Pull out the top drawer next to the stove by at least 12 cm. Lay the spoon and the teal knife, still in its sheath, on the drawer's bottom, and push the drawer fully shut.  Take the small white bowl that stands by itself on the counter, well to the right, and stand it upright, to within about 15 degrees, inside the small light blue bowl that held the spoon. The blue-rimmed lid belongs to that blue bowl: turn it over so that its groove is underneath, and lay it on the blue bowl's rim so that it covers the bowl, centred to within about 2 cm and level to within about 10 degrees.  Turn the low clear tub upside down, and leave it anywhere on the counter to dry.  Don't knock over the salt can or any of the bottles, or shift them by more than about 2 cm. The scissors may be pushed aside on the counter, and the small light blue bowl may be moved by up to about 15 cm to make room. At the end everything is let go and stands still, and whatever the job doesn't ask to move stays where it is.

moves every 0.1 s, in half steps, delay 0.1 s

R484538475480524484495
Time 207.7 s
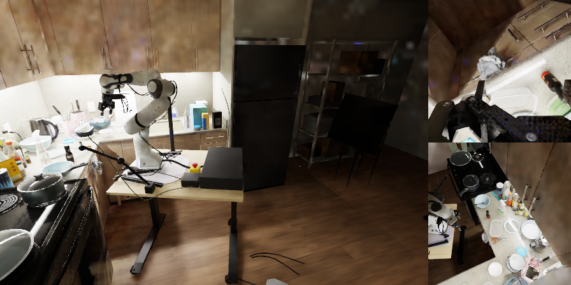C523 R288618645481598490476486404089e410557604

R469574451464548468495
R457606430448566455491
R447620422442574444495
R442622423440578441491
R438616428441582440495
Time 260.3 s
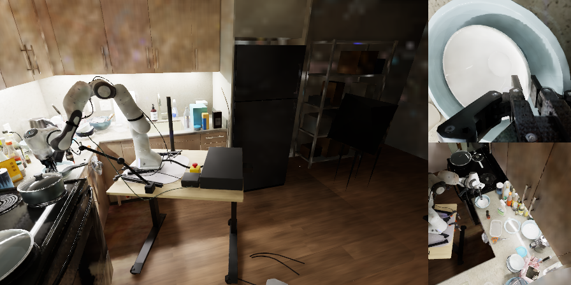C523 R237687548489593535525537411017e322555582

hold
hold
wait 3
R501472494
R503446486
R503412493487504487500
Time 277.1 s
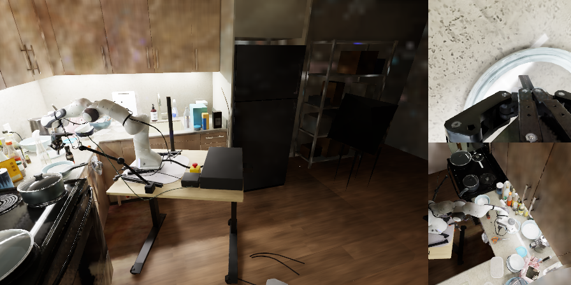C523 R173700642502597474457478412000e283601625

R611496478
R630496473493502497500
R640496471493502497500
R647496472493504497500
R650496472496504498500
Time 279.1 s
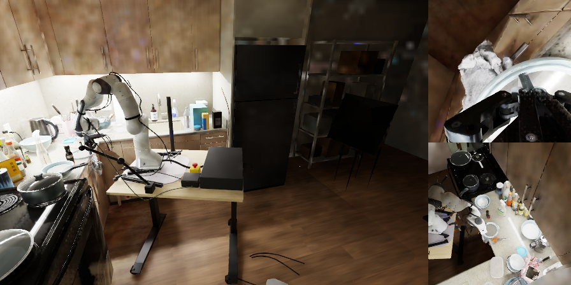C523 R240700643494599489449488415000e317553615

R547494496500508500500
R534494498500508500500
R525470499498508501500
R522448498498508501500
R526420496484520512530
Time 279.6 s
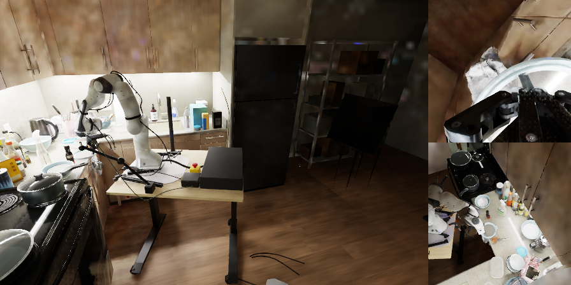C523 R245699643494599490448489415000e321550615

R535400492468530520530
R537420491468528517527
R535444492477516512518
R527470490487508506510
R522488486492504503500
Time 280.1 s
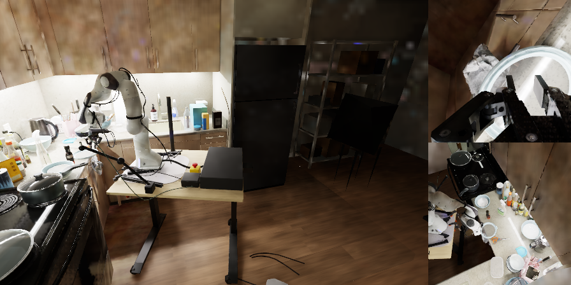C523 R246687644484597482441476423030e332545616

R518496487494504501500
R514498489494504501500
R511496491494502501500
R506494494
R503494498
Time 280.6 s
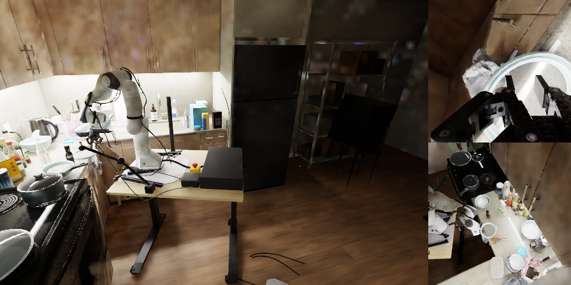C523 R248687643483596479439473425031e334544616

R501496502
hold
R502500503
R500502504
R500502504
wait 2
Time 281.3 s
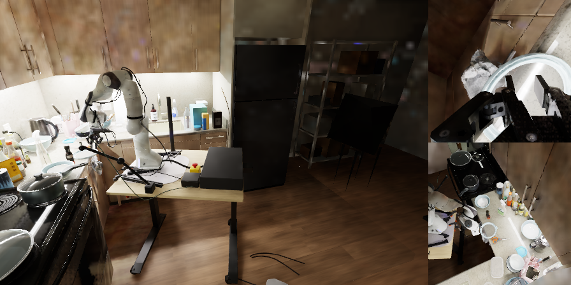C523 R249686642482596479440472425031e335544617

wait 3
R500508526485498510505
R499508529484498512505
R496512561470496524500
R491518584461494532505
R485524601452492537505
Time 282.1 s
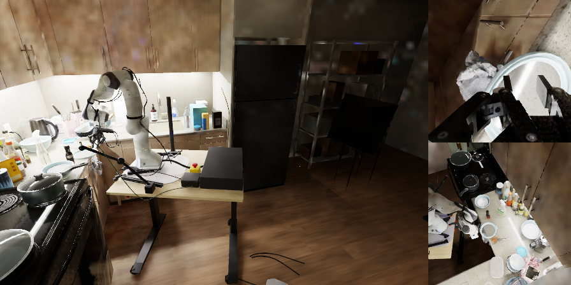C523 R251686646475591467443458429036e334545620

R484532607450492541509
R483540600448492542505
R485554578445500544500
R486566561441508546500
R490578541438514548500
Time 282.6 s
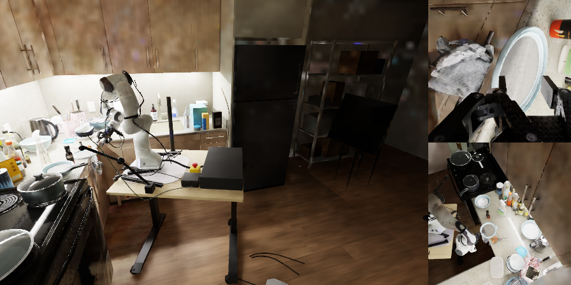C523 R251686661451561438464421450046e323554636

R494584528436516549500
R487580510439516545500
R480574498442516543500
R468560482453512534500
R458548470465508527500
